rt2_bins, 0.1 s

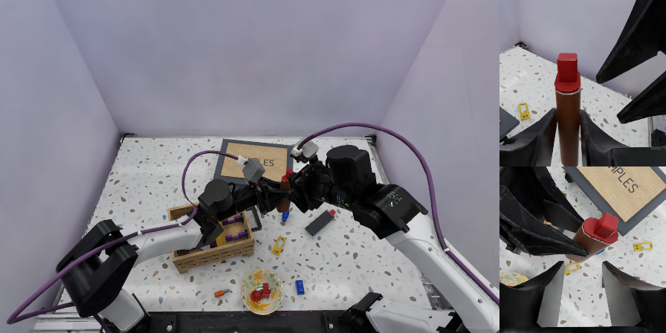R 265 -111 306, 64 53 -56, 67 -74 7, 42. L 292 -91 266, 42 -90 11, -89 -38 23, 22. Camera -110 21 871, 62 -2 -78, -2 -100 2

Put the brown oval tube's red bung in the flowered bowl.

0 130 128 133 134 130 121 132 128 128 128 128 128 128 255
